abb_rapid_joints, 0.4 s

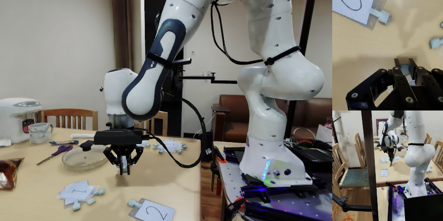R joints 33 19 -18 -137 11 155 86, 481 110 74, -1 -3 -100, 98 20 -2, 21. Camera 257 609 417, 16 -96 -23, -99 -16 1
MoveAbsJ [32.9,19.4,-17.9,-137.5,10.8,154.9,85.7], vmax, fine, tool0;
g_MoveTo 20.8;

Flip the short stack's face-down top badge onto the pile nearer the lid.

MoveAbsJ [20.6,4.7,-18.9,-148.4,25.1,145.9,58.8], vmax, fine, tool0;
g_MoveTo 0.5;
